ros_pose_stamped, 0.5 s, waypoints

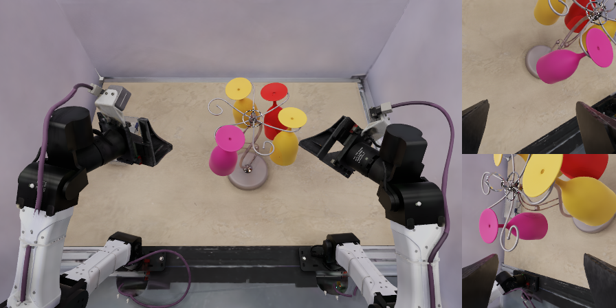R 187 -195 371, 76 49 -42, 3 -67 -74, 90. L 196 188 390, 72 -53 -45, -40 -85 35, 90. Camera -165 5 968, 49 0 -87, 0 -100 0
right_pose: {position: {x: 0.1869, y: -0.1947, z: 0.3707}, orientation: {x: -0.827, y: 0.159, z: -0.389, w: 0.373}}
right_gripper: {position: 0.0896}
left_pose: {position: {x: 0.1961, y: 0.1879, z: 0.3899}, orientation: {x: 0.845, y: -0.097, z: 0.457, w: 0.260}}
left_gripper: {position: 0.0896}

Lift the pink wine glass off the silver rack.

left_pose: {position: {x: 0.2127, y: 0.0997, z: 0.4081}, orientation: {x: 0.720, y: -0.458, z: 0.407, w: 0.325}}
